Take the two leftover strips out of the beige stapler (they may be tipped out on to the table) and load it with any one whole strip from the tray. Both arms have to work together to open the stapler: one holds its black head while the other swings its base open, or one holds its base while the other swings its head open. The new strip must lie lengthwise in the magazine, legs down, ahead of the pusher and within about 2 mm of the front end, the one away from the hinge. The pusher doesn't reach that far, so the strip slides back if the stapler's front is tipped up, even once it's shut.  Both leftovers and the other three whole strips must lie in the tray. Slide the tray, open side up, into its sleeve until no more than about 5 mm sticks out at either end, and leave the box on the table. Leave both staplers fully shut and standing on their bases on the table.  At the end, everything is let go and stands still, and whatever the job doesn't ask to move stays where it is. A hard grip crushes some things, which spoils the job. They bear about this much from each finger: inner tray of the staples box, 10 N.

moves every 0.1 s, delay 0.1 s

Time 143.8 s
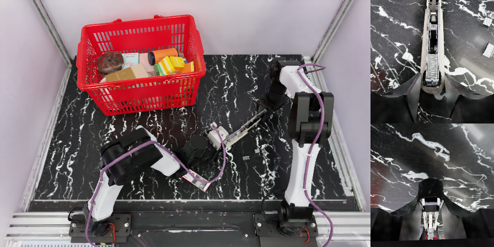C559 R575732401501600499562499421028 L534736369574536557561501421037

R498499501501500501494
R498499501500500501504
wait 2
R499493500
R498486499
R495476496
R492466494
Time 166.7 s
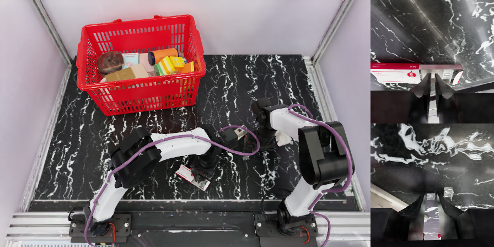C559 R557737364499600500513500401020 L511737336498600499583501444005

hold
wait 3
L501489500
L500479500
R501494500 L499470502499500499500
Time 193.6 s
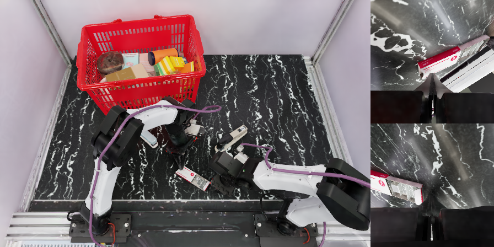C559 R521737330476592530578537450000 L496734346529587460575453454000

L500504498
L500504499
L499504499
L499504499
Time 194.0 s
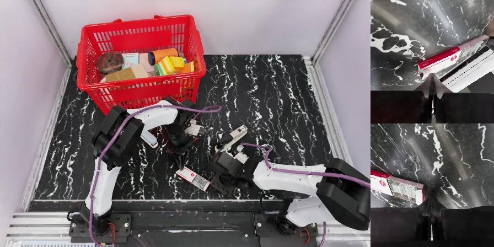C559 R521737330476592530579537450000 L496734346530586459575452455000

L499504499
R495500502 L499503500
R490500506 L499502500
R486500509 L499502500
R484500511 L499502500
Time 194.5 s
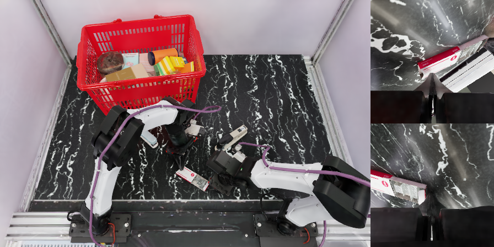C559 R519737331476593529579536450000 L496734346530586459575452455000

R484500511 L499502500
R484500511 L499502500
R485500511 L499502500
R488500510 L499502500
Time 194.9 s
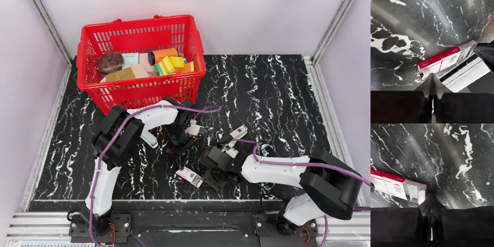C559 R514737334476593528579536450000 L496734346530586459575452455000

R490500509 L499502500
R494500507 L499502500
R494500507 L499502500
R494500507 L499502500
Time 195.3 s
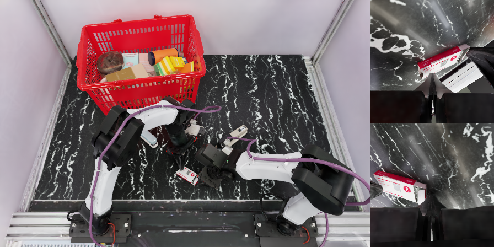C559 R511737335476593528579536450000 L496734346530586459575452455000

R493500508 L499502500
R492500508 L499502500
R495500507 L499502500
R497500506 L499502500
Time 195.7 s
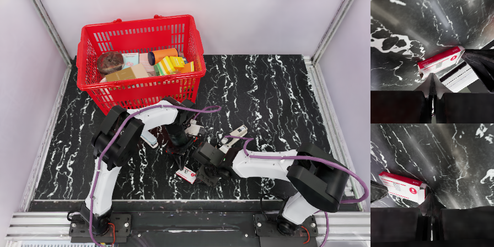C559 R509737337475593528579536450000 L496734346530586459575452455000

R500500504 L499502500
R500500504 L499502500
R500500504 L499502500
R500500504 L499502500
R500500504 L499502500
R501500503 L499502500
R501500503 L499502500
R501500502 L499502500
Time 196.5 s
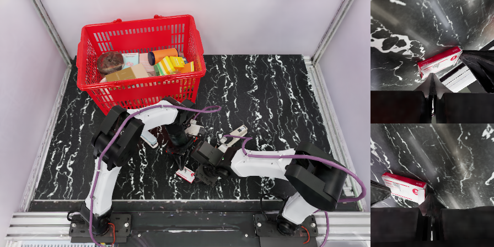C559 R508737337475593528579536450000 L496734346530586459575452455000

R501500502 L499502500
L499502500
L499502500
L499502500
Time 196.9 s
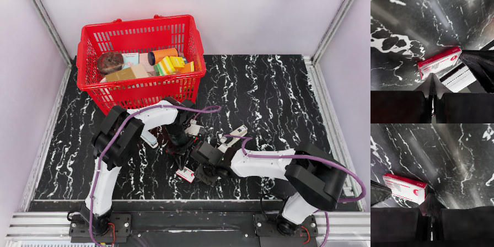C559 R508737338476593529579536450000 L496734346530586459575452455000

L499502500
L499502500
L499502500
R506499496 L499502500
R512497493 L499502500
R517492490 L499493500
R521487486 L499485500
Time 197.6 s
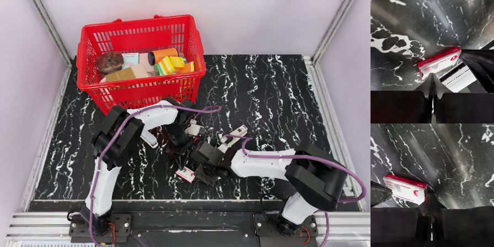C559 R509737338476592530579536450000 L496734346530586459575452455000

R520479484 L500476500
R518474484 L500468501
R514482487 L501470502
R511491488497499499500 L500475501
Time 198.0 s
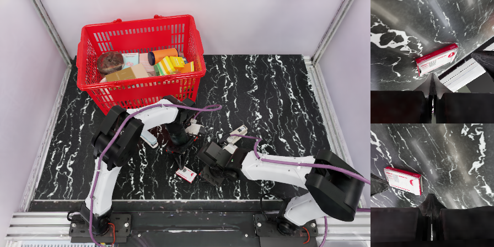C559 R513731336476592532578538451000 L496732346529586458576452455000

R507499490496499499500 L499480500
R505500492497499500500 L499482501
R502499494 L500482502503501499500
R501498494 L500482502504501499500
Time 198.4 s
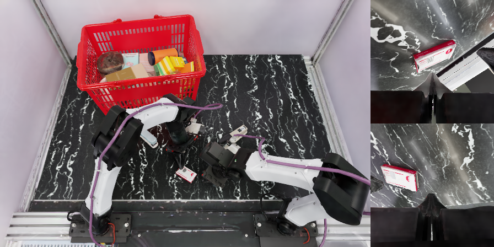C559 R515730335477592531579536450000 L496730345528586457576452456000

R501498494 L501484502504501499500
R501499494 L501486503504501499500
R501500495 L501490503503500499500
R500501496 L500496503
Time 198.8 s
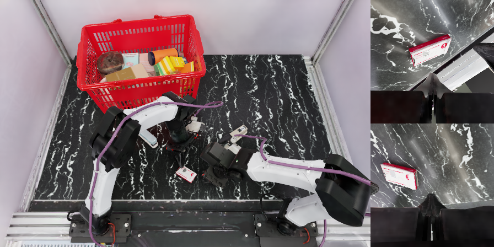C559 R516729334477592531579537450000 L497727346529586458575453454000

R499501498 L498501501
L498503500
L499503500
L499503500
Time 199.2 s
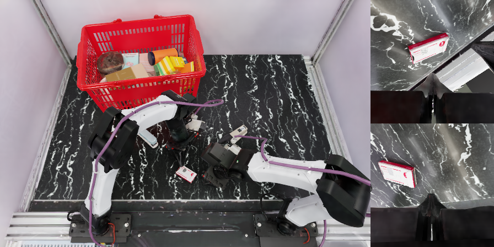C559 R516729333476592529579536450000 L497726346529587459575453454000

L499503500
L499503500
L499503500
L499503499
L500503499
L500502499
L500502499
L499502500
L500502500
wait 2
R503490499500500500540 L496493496500500500540
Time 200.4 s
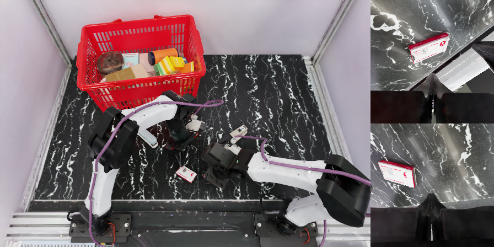C559 R516729333476592529579536450000 L497726346529587459575453454000

R507480496500500500540 L492483492500500500540
R510470494500500500531 L488474488500500500532
R510461493 L487464486
R509457494 L485459484
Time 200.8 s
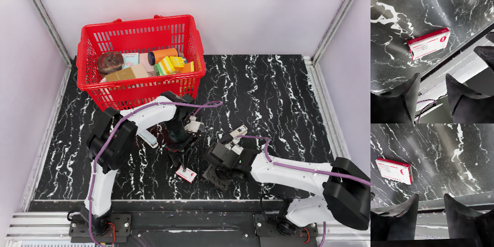C559 R518726332477593529579535450040 L495724344528587459575453454040

R510459493 L483460483
R510472493 L485472486
R508482495 L489483489
R505491497 L492492493
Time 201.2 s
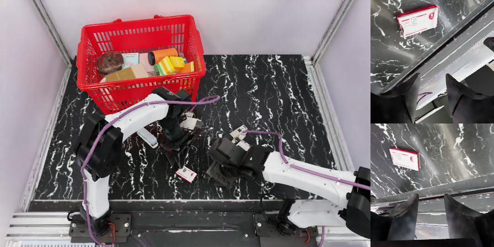C559 R520717330475592530578537451040 L492714341530587461575453453040

R502493499 L494495495
R499491500 L495495496
R498491501 L495495497
R498491501 L495496498
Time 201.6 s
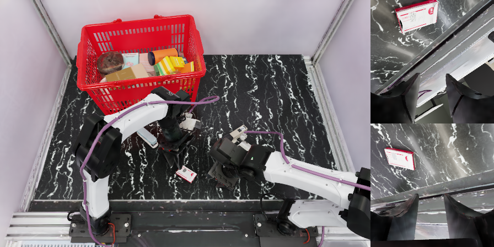C559 R521716329477593529579535450040 L492713340529587460575453454040

R498494501 L497496499
R499496500 L498497500
L499498500
hold
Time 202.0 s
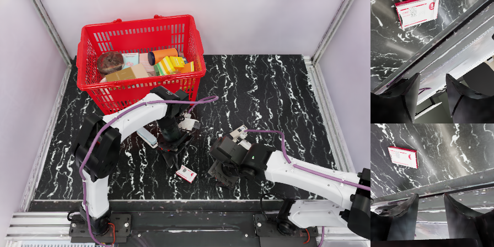C559 R521715330476593529579536450040 L491713339529587459576453454040

hold
hold
hold
hold
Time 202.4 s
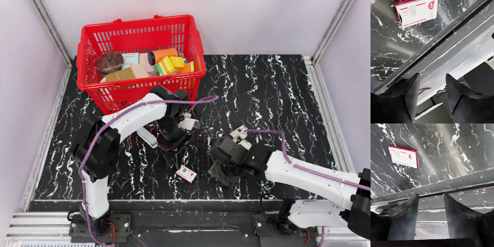C559 R521714330476593529579536450040 L491712339529587459575453454040

hold
hold
hold
hold
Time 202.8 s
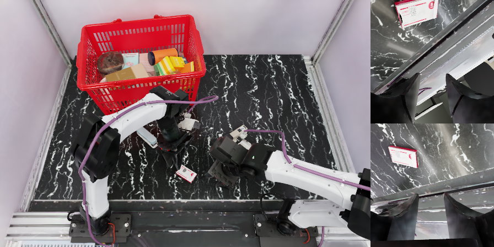C559 R521714330476593529579536450040 L490712339529587459575453454040

hold
hold
hold
hold
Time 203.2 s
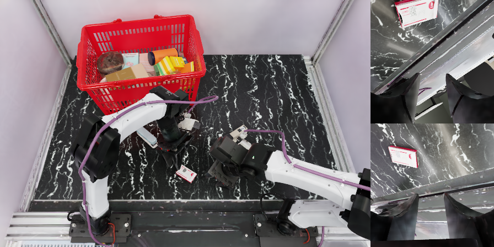C559 R521714330476593529579536450040 L490712339529587459575453454040

hold
hold
hold
hold
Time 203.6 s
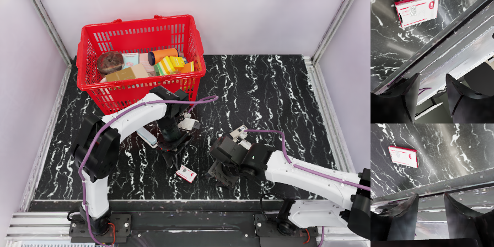C559 R521714330476593529579536450040 L490712339529587459575453454040

done
